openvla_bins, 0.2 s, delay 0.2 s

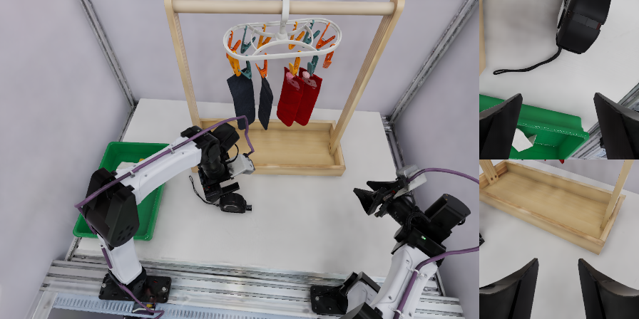R 344 76 739, -46 -65 61, 89 -38 26, 43. L -89 89 851, 16 50 85, 30 80 -52, 80. Camera 889, -1 -56 -83

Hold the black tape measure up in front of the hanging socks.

128 128 128 128 128 128 129 138 130 129 127 134 137 235
